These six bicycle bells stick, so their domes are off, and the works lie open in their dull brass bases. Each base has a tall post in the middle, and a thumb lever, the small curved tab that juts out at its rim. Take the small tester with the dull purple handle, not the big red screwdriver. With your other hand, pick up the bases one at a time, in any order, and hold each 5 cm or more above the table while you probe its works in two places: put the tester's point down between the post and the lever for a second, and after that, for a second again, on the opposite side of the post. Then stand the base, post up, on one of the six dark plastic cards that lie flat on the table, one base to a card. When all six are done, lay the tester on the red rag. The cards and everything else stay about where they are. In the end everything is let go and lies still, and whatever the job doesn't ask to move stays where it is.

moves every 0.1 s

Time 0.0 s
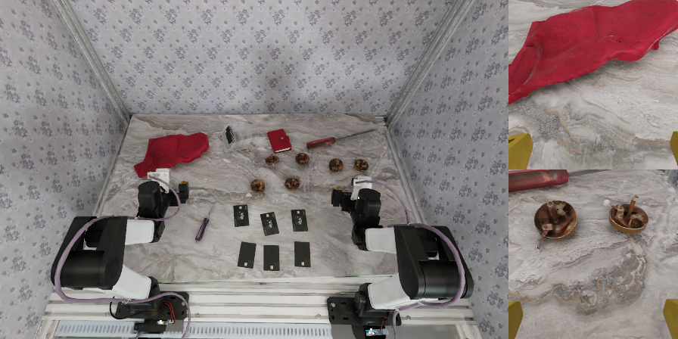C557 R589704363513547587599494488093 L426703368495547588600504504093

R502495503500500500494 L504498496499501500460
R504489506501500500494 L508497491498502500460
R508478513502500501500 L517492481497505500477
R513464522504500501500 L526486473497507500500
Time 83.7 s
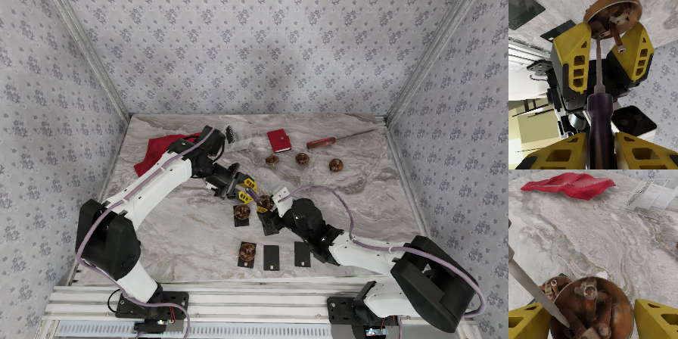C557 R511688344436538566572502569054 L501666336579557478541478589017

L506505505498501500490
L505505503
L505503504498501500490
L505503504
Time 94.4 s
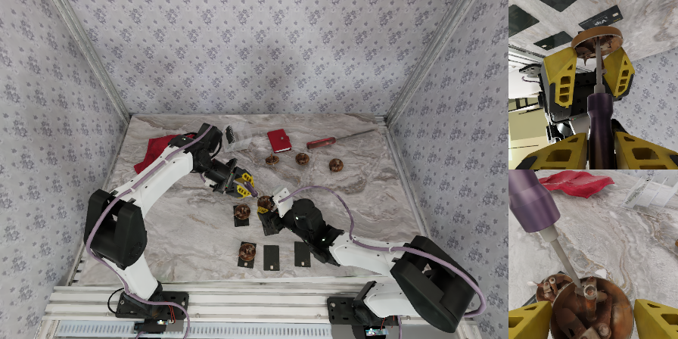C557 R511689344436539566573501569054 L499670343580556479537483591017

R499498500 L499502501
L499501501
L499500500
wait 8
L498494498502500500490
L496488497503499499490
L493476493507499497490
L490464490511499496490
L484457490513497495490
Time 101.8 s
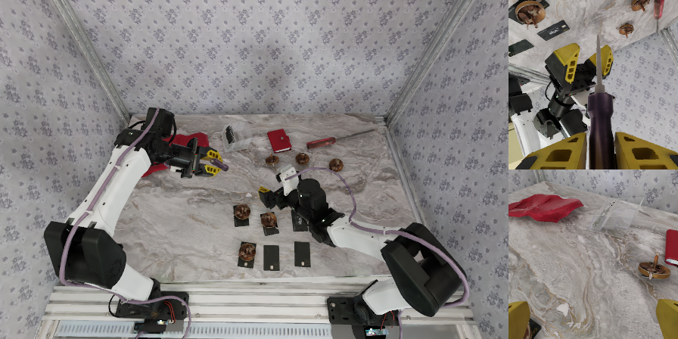C557 R516683362443535574580503560083 L478653353584554509512465593017

R508520537478503487500
R508519523482501490500
R508518523483501490500
R508518525482502490500
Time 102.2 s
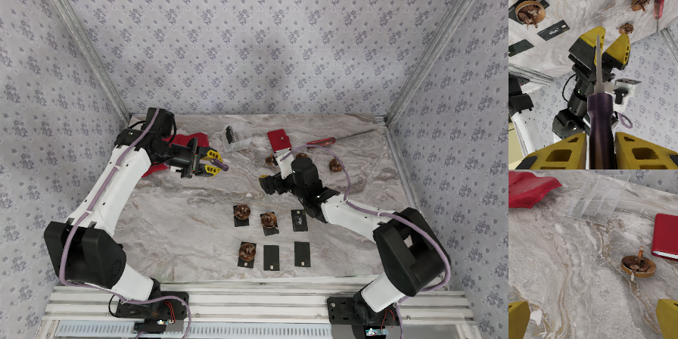C557 R518686373451550571583503555083 L478653353584554509512465593017

R508514536482503490500
R508511525486502493500
R510516520485502492500
R510520517485502492500
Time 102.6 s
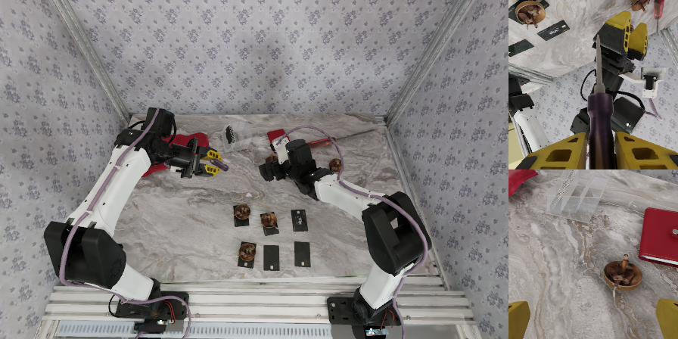C557 R518688384457560567586503552083 L478653353584554509512465593017

R509519522485503492500
R511517520487503493500
R511513510489502495500
R511512507490502495500
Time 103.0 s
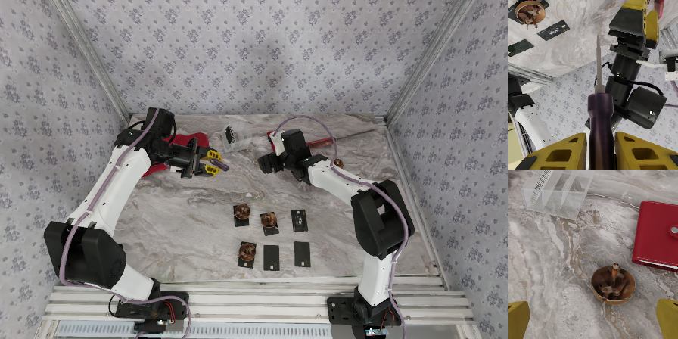C557 R519692391461567563587504549083 L478653353584554509512465593017

R510512506491502496500
R509511508492502496500
R510511507493502496500
R511510507493502496500
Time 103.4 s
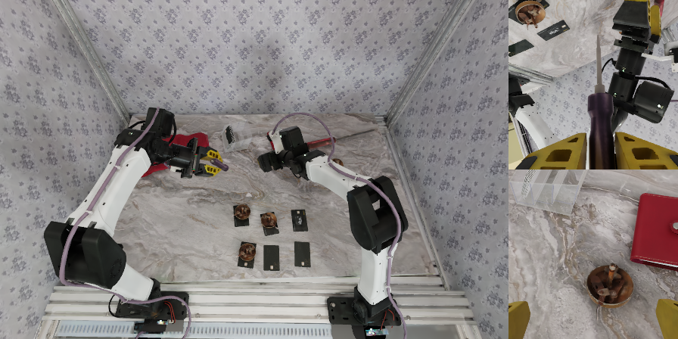C557 R519694393463570561587504548083 L478653353584554509512465593017

R510508508494502496500
R510508508494502496500
R511508506494502497500
R511507503495502497500
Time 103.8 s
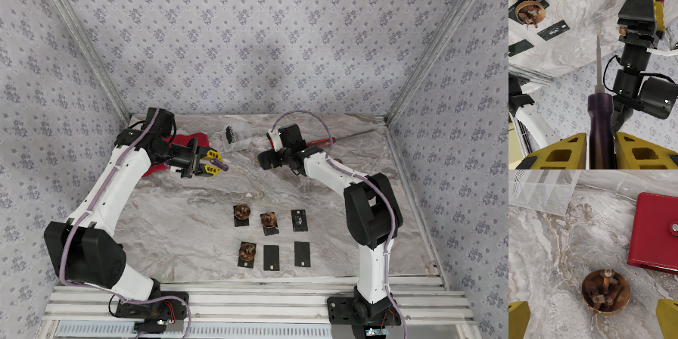C557 R519696396465572559588504548083 L478653353584554509512465593017

R511506501495502497500
R509504501496501498500
R509503501496501498500
R508503501496501498500
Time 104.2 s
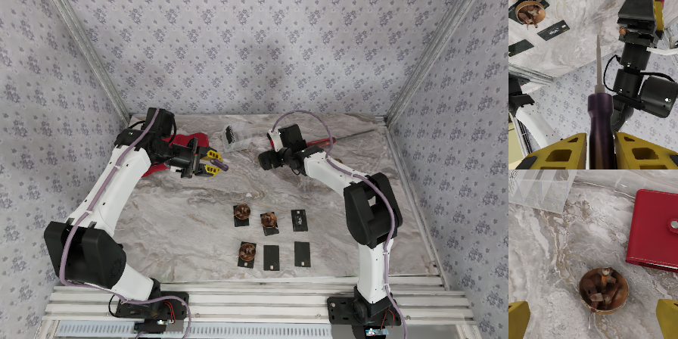C557 R520696396466573559588503547083 L478653353584554509512465593017

R508503501496501498500
R507503501497501498500
R505504499497501499500
R502503498
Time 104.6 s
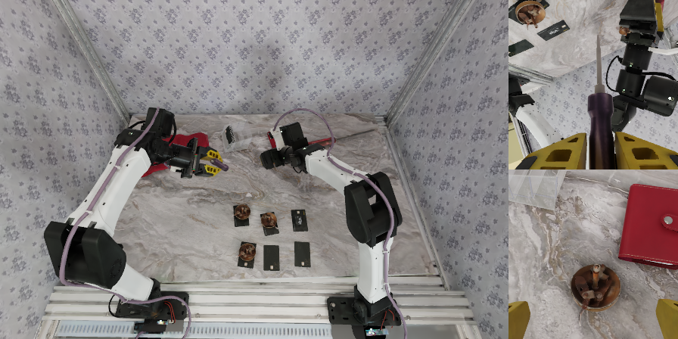C557 R522697396467575557589503546083 L478653353584554509512465593017

hold
hold
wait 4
R498503503
R498506505
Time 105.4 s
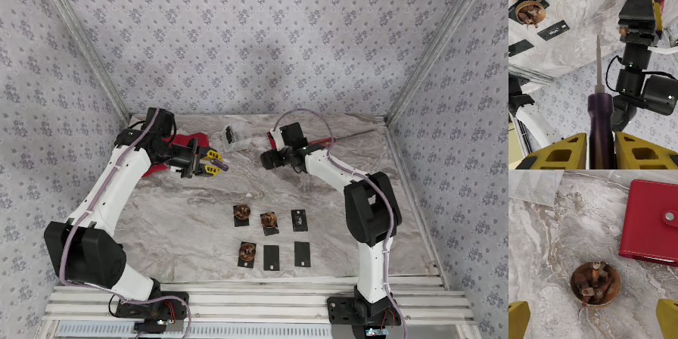C557 R522697396468576557589503546083 L478653353584554509512465593017

R496514510502500502500
R494518514503501503500
R495513514503501503500
R495510514504501504500
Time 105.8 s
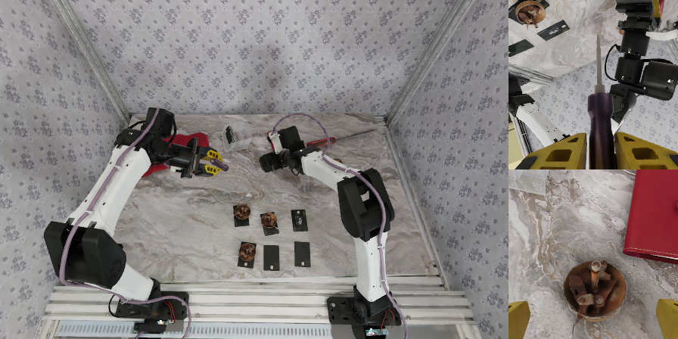C557 R521705397469578555589504546083 L478653353584554509512465593017

R495505514505501504500
R494502515505501505500
R494503512504500504500
R495503510503500503500
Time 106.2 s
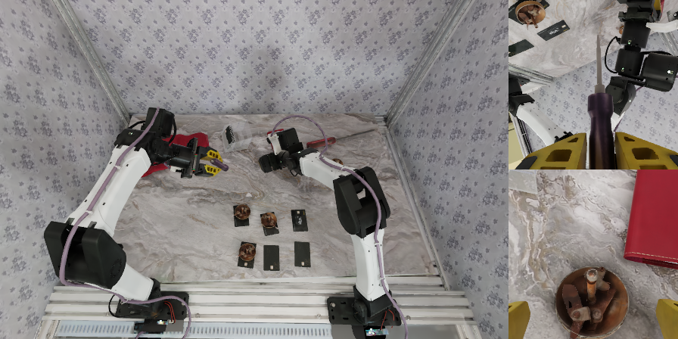C557 R521708399468577556589504546083 L478653353584554509512465593017

R496503508502501503500
R496500508502501503500
R497501507502501503500
R497503506502501503500
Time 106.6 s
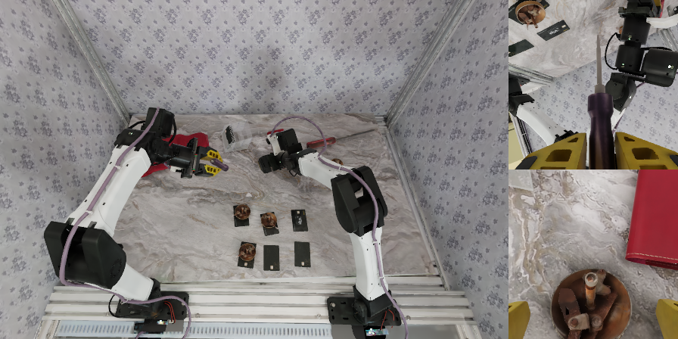C557 R520710400468577555589504545083 L478653353584554509512465593017

R497502505502501502500
R497501505502500502500
R498499505502500503500
R497497505502500503500
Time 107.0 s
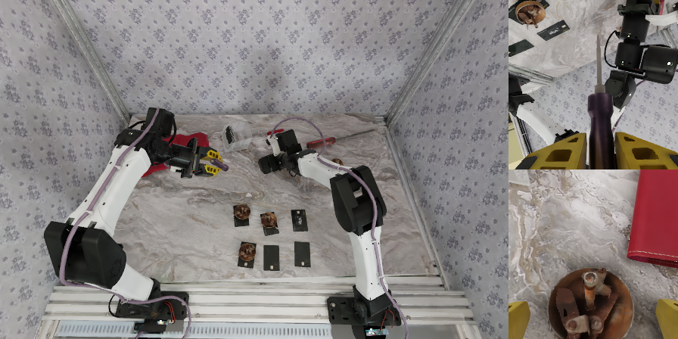C557 R521711400469578555589504545083 L478653353584554509512465593017

R497496505503500503500
R497497505502500503500
R497497504502500502500
R498499502
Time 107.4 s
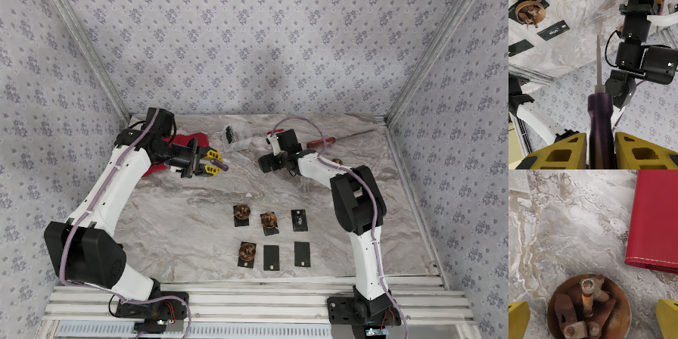C557 R520711401468576556589504545083 L478653353584554509512465593017

R498499501
hold
hold
hold
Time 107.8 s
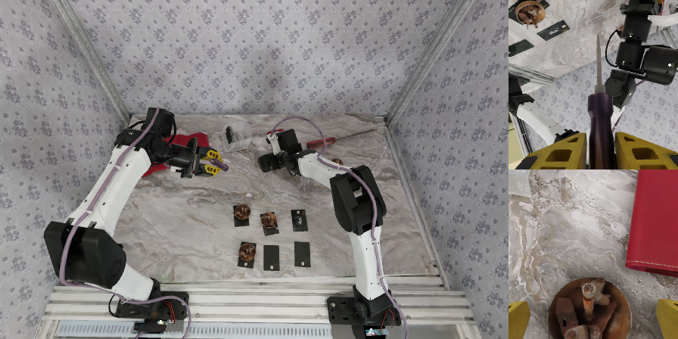C557 R520710402468576557589504545083 L478653353584554509512465593017

hold
hold
R500501499500500500460
R500501499500500500460
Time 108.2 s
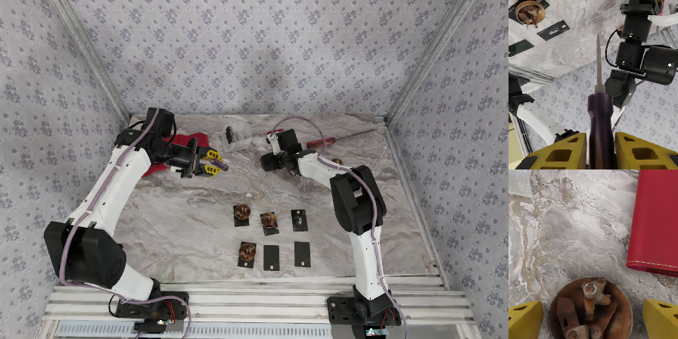C557 R520710401467575557589505545060 L478653353584554509512465593017

R500501500500500500473
R501501500500500500485
R501500500500500500485
R501501499500500500485
R501497500
R501494500501500500490
R500484497502500501490
R500475495504499502490
R499461489506498503490
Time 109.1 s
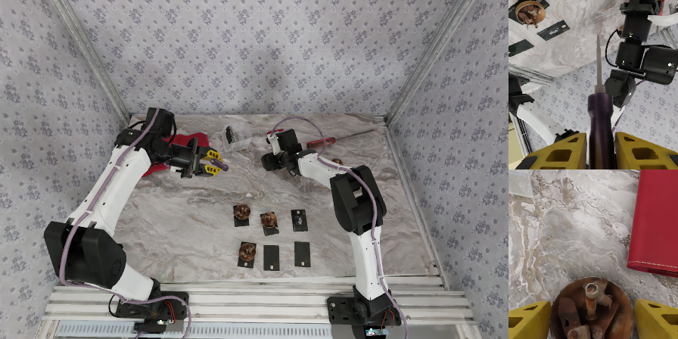C557 R520710401467575557589505545054 L478653353584554509512465593017

R498448482507496504490
R497447483508496504490
R493443478510494506490
R492447470510492506490
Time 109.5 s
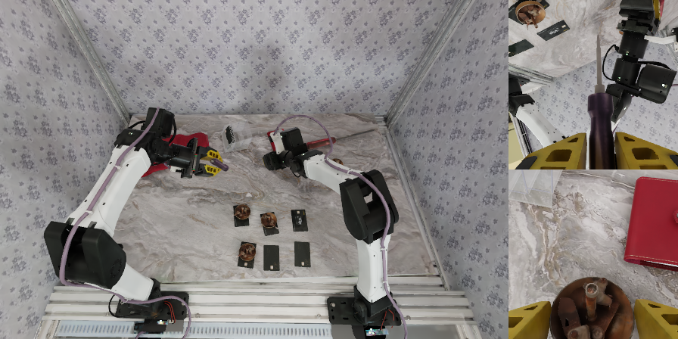C557 R521702396464572559588506547054 L478653353584554509512465593017

R492456469509492505490
R487458466512489506490
R483460462514487507490
R483464461514487507490
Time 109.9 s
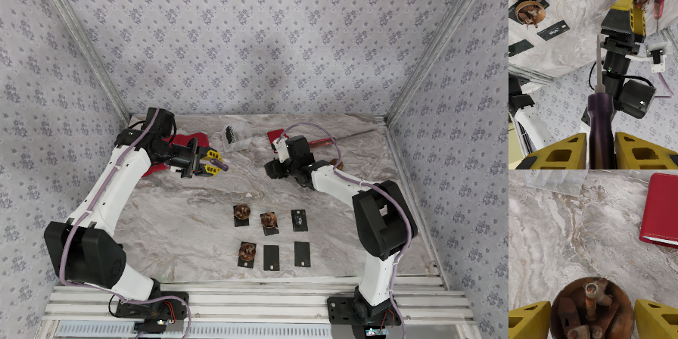C557 R521698387458569559585508552054 L478653353584554509512465593017

R482465460515487508490
R482466461517486509490
R483468459517486509490
R482469458518485510490 L502501497499501501490
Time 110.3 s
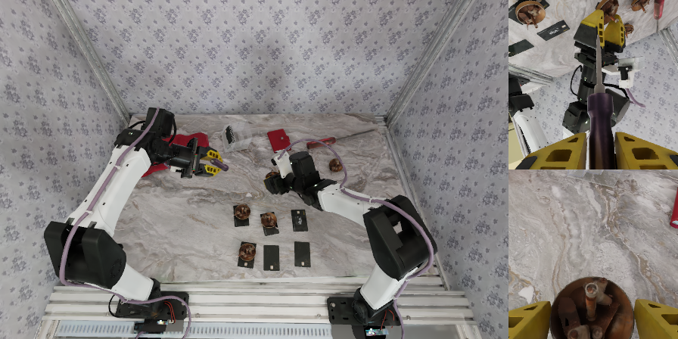C557 R519697373449563558579509560054 L478653353584554509512465593017

R482468458519485510490 L504502495498502501490
R482468459518486510490 L504503493498502501490
R482468459519486510490 L509505486495504502490
R482469458519486511490 L514508480493507503490
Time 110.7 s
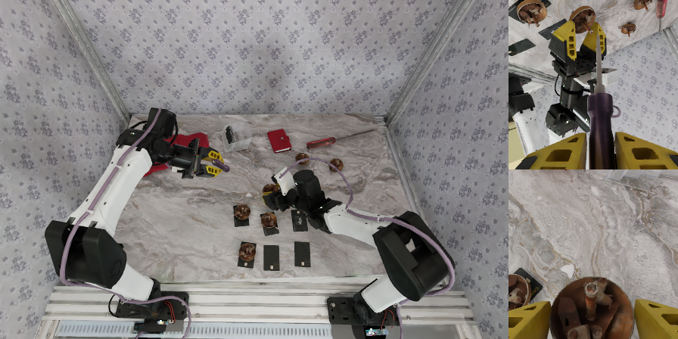C557 R515696357437554557570507571054 L480653352584554507514466593017

R485471463517487510490 L514509478493507504490
R486472467516488509490 L518512476491509505490
R487471472516490509490 L520511475492509505490
R488473475515491508490 L519510477492509505490
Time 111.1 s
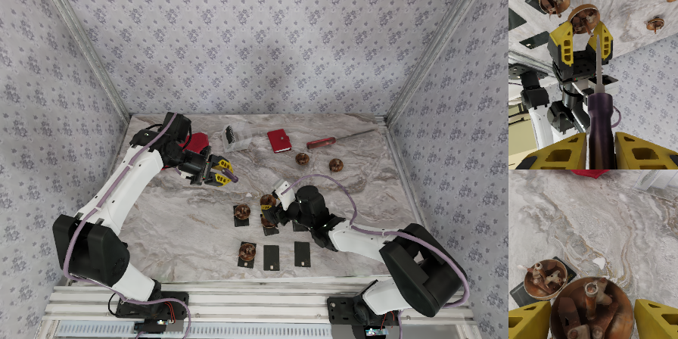C557 R513695347430546554563506577054 L486657345582557495523474594017

R490475483512493507490 L517507482494508504490
R492475492511495506490 L514505487495507504490
R494476496510496505490 L513503490497506503490
R495479495508496504490 L512500491498505502490
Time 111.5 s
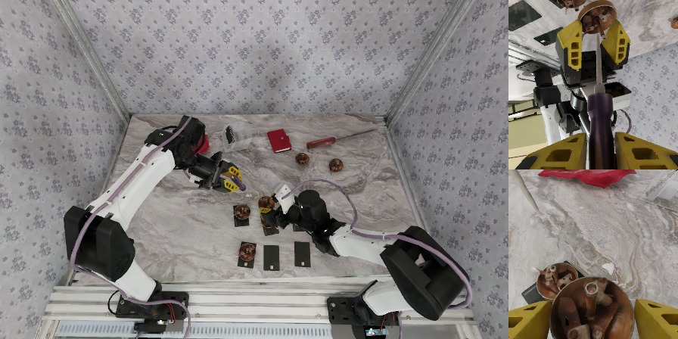C557 R512693346427542554561504579054 L491660342580559487530480593017

R496481494507497503490 L507498492499504502490
R496482494507497503490 L506497495499503502490
R497484495506497503490 L507498497499503502490
R497490497504498502490 L508498498499504501490
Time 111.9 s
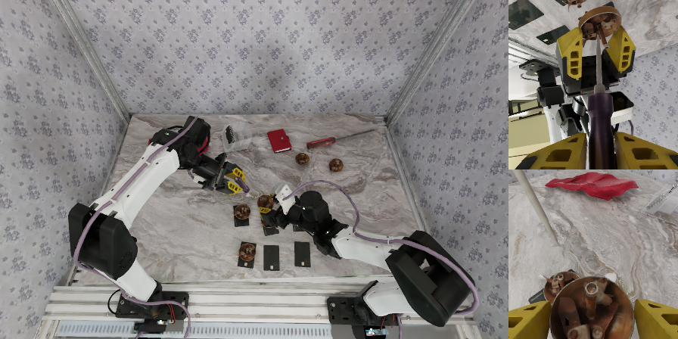C557 R511689344425537555559502580054 L494661341579559484533481592017

R499497498 L509499497499504501490
L508498497499504501490
L505497496499503501490
L503495496
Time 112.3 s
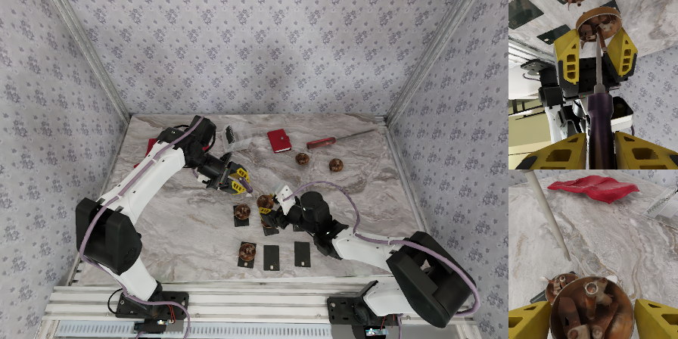C557 R511689344424536555559501581054 L496661342578559482535482592017

L501495496
L501495496
L501495496
L501495496
L500496496
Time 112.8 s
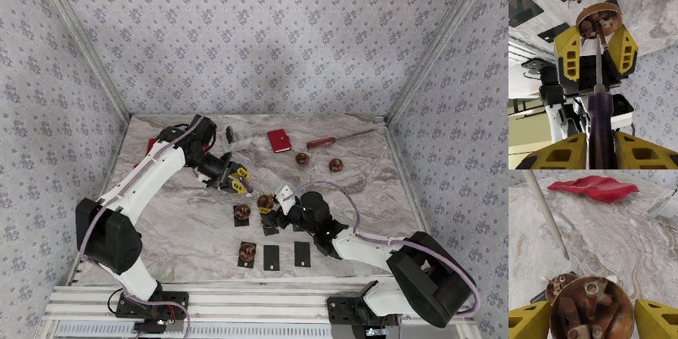C557 R511689344424536555559501581054 L496661341578559481536482592017

L500499497
hold
hold
hold
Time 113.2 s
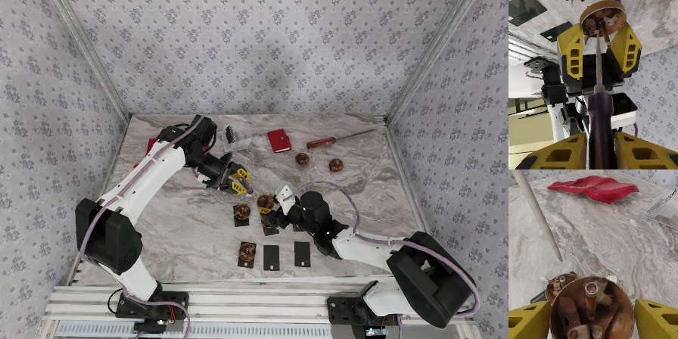C557 R510689344424536555559501581054 L496660340578560480537483591017

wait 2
L506502498500502500490
L512505496499504501490
L518509495498506501490
L519510495498506501490
L513508497498504501490
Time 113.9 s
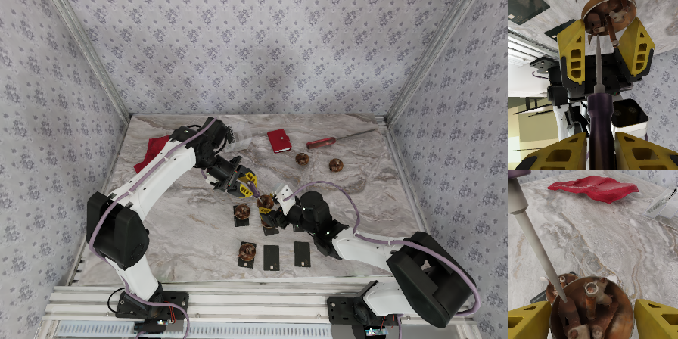C557 R510689344424536555559501581054 L501663339576560474542485589017

L508508500498502501490
L505507503
L504509504498501501490
L504507503
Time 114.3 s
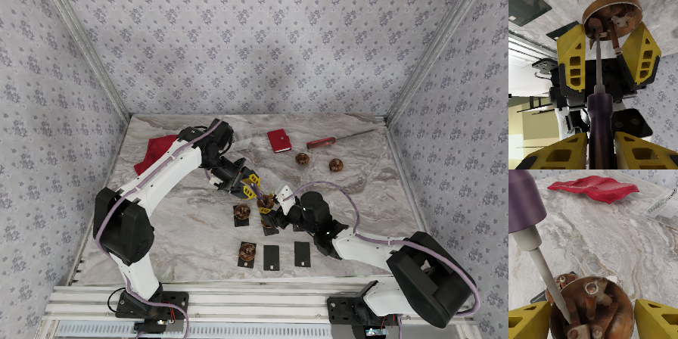C557 R510689344424536555559501581054 L503665339574561471544488589017

L504507503499501501490
L503506502498501501490
L503505501
L502506501
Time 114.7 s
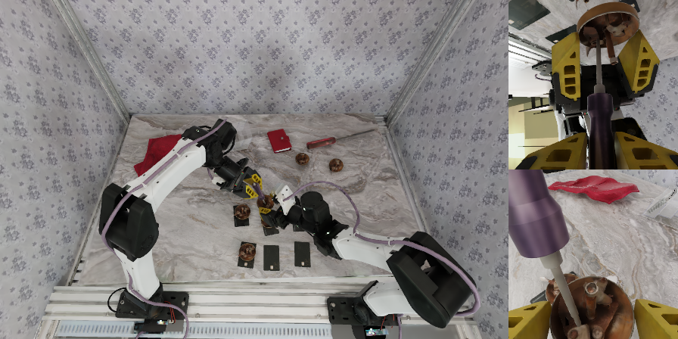C557 R510689344424536555559501581054 L505668340573561470545489588017

L502506500498500501490
L501505500
L501505500
L500504501
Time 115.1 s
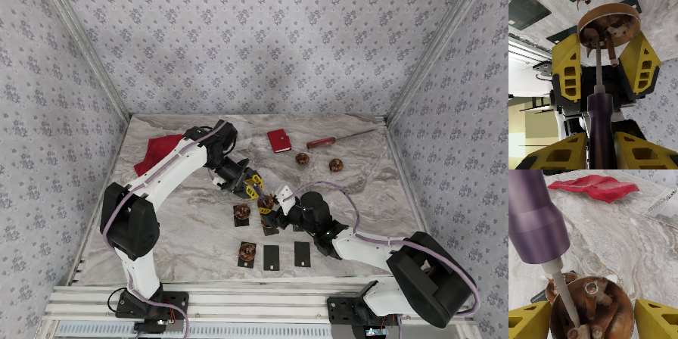C557 R511689344424536554559501581054 L505668340573561469546490588017

L500503501
L500503501
L500503501
L500503501
R499498501 L500502501
R499498501
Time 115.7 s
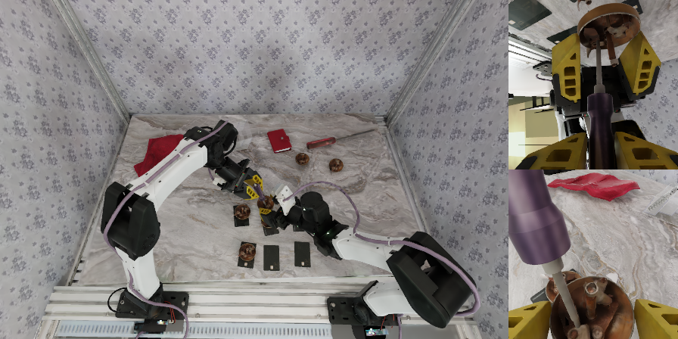C557 R511689344425537554559501581054 L505669340573561469546491588017

R499497501
R499497501
R499497501
R499497501
R499497502
R499497501
R499497501
R499497501
R499497501
R499497501
R499497501
R499497501
R499497501
R499497501
R499497501
R499498502
R499498501
R499498501 L499499500
R499498501
R499498501
R499498501
R499498501
R499498501
R500498501
R500498501
R500498501
R500498501
R500498501
R500498501
R500498501
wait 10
L499494498502500499490
L497488497503500498490
L494480495506499497490
L492472493508499495490
L488472494507497495490
R502507497 L486478496505496496490
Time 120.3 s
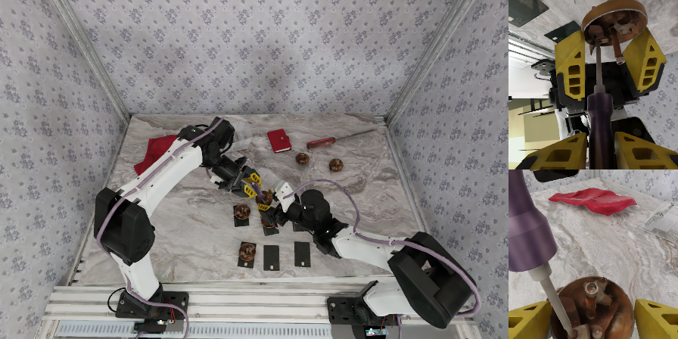C557 R509684346423531556559499581054 L503664339574561473544486588017

R505516495496500496490 L485484499503496497490
R505520494495500495490 L489489500502497497490
R505519494495500495490 L490489498502497497490
R505519494495500495490 L490488496502498497490
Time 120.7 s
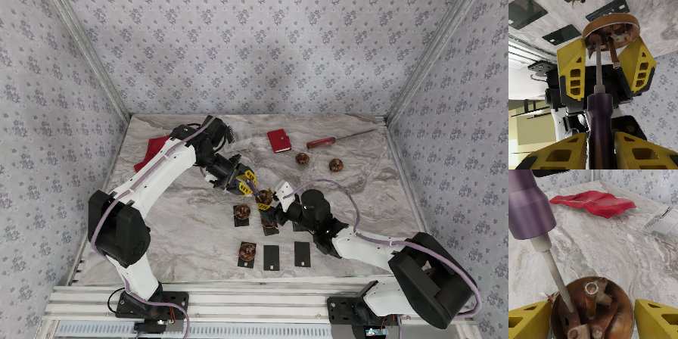C557 R509684346423531556559499581054 L500663341575561476541485590017

R505519494495500496490 L490486496503497497490
R504517495495500496490 L489486497503497497490
R503512497497500497490 L491487496502498497490
R501506499 L493488496502498497490
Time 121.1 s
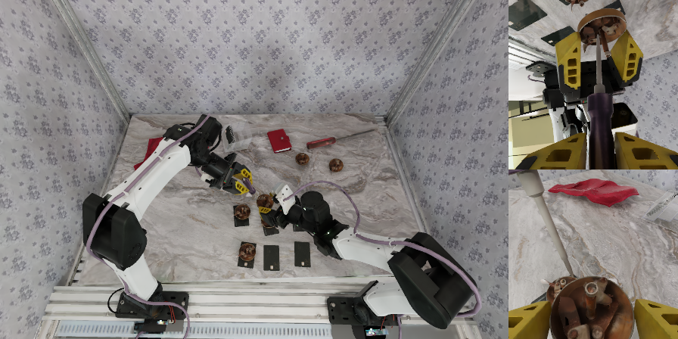C557 R510688344424535555559501581054 L498662342576561479539484591017

R500503500 L496490495502499497490
R500503500 L497490494502500497490
L497489495502500497490
L498489495502500497490
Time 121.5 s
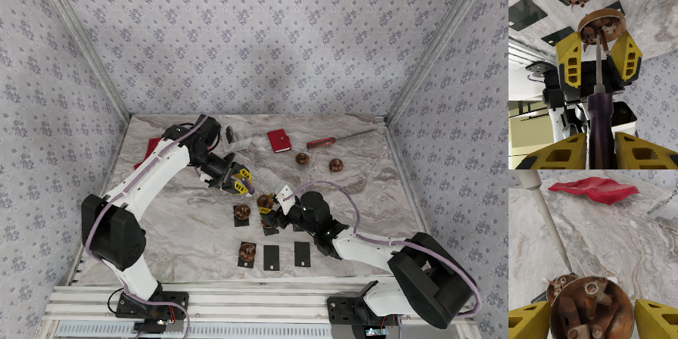C557 R510688344424536555559501581054 L497662341576561479538484591017

L498490495502500497490
L499493496
L501497498
hold
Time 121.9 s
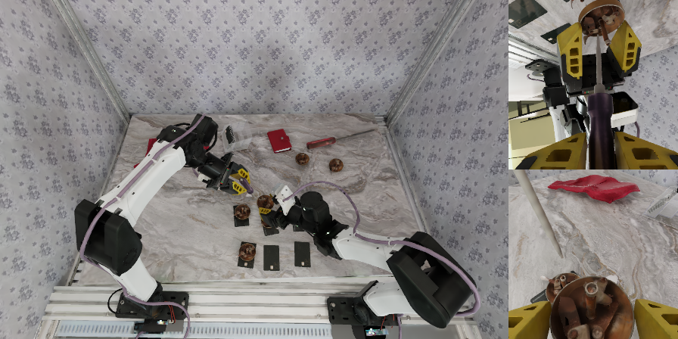C557 R510689344424536554559501581054 L496660340577561481538481591017

hold
L502499501
hold
hold
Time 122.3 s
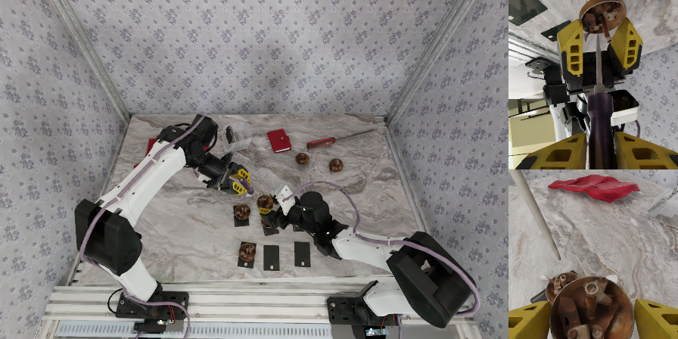C557 R510689344424537554559501581054 L497659340577560480538482591017

R500498501
R500498501
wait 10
L503505505499500501490
L505509509498500501490
L508514513497501502490
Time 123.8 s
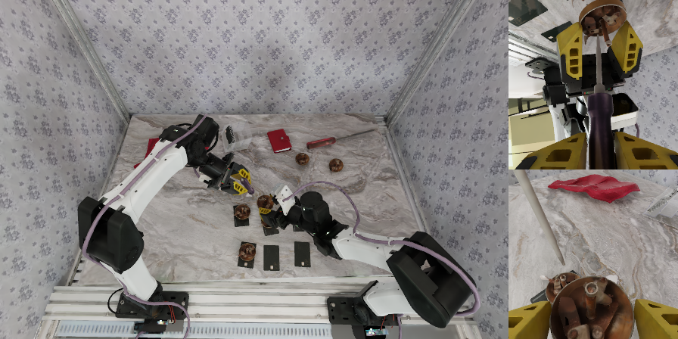C557 R510689344424537554559501581054 L497661340577560479538483591017

L510514514497501501490
L508509510
L507507506499501501490
L507505505499501500490
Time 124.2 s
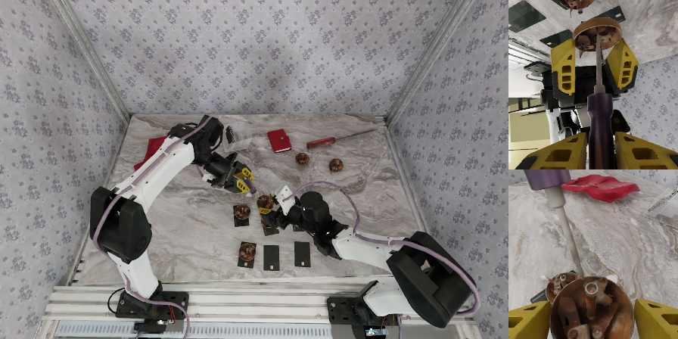C557 R510689344424537554559501581054 L499665344576560476538488592017

L507506505499501501490
L506506503
L507505502499501501490
L507505502499502500490
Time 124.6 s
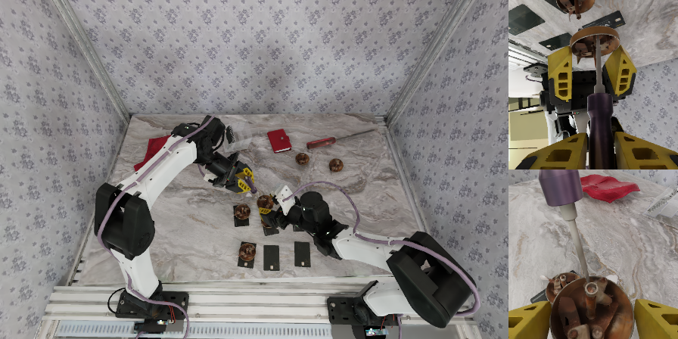C557 R510689344424537554559501581054 L499667345576561475538490592017

L507504502
L507505502
L507504501500502500490
L506504501
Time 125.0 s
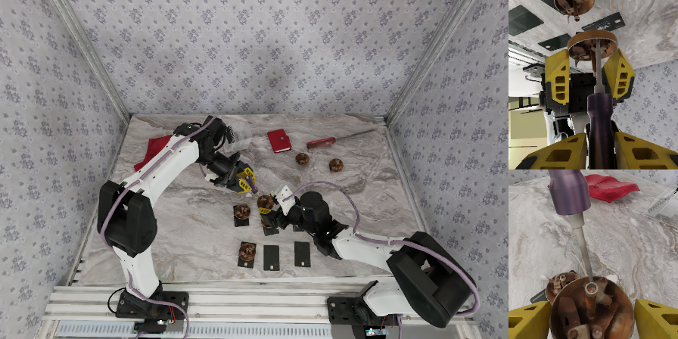C557 R510689344424537554559501581054 L500669346576560474538491592017

L506503500
L506503500
L506503500
L506503500
L505503499
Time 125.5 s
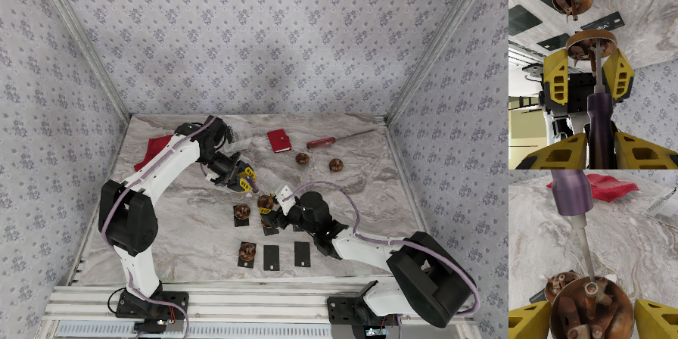C557 R511689344425537555559501581054 L500669346576560474539491592017

L504503499
R499498500 L503502499
R499498500 L501502500
R499497500
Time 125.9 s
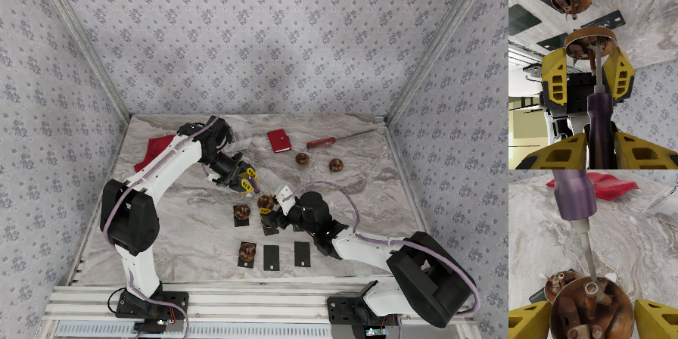C557 R511689344425537555559501581054 L501669346575560473540490591017

R498497500
R498497499
R498497500
R499497500
R499497500
R499497500
R499498500
R499497500
R499498500
R499498500
R499498500
R499498500
R499498500
R499498500
R499498500
R499498500 L499500500
R499498500 L499499500
R499498500
R499498500
hold
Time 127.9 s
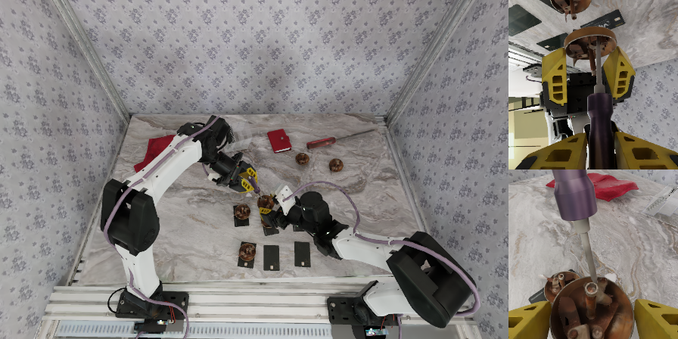C557 R511689344425537555559501581054 L501669346575560473540490591017

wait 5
L498495498502499500490
L497489497503499499490
L494477494506499498490
L491466492510498496490
L486456493512497495490
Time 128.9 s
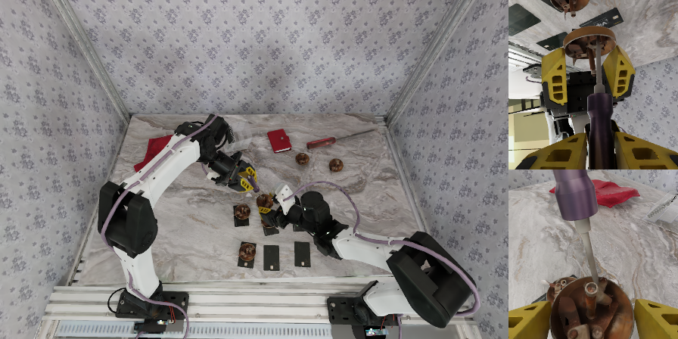C557 R510687344423533554558500582054 L501666346576561476540486591017

R502504500 L483452495513495494490
R505512499496502496490 L476458506510492495490
R505514499495503495490 L471465517507489496490
R513513499496503496490 L478474514504492497490
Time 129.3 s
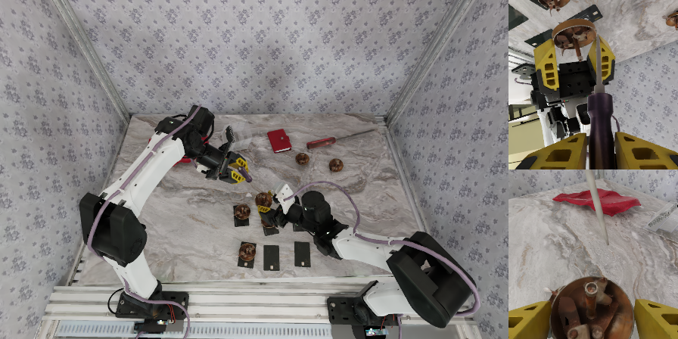C557 R509685344422531554557500582054 L494657349579560487532477592017

R520513499498504496490 L488479505503496497490
R534511497500505497490 L497483496502499497490
R546512494503506498490 L499486493501500497490
R545511493503505499490 L499486493501500497490
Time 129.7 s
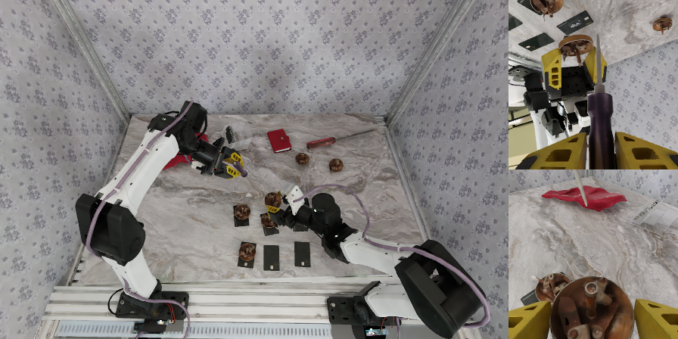C557 R519686345426531559562498579054 L492656351579561490530477593017

R542511492505503500490 L499486493501500497490
R541510492506501501490 L500486494501500497490
R537511491506501501490 L500486494502500497490
R532518490504499501490 L500488495502500497490
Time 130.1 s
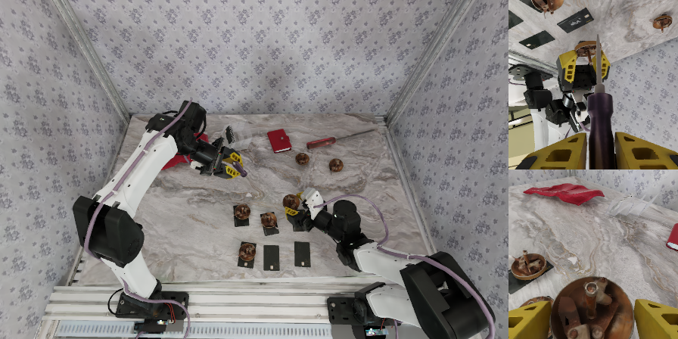C557 R532689344429527565566495575054 L492654350579560491529475592017

R527523490504498501490 L501492497
R520523491502497500490 L501498499
R514528490499497499490 L501502501
R508524490499496500490 L501503502
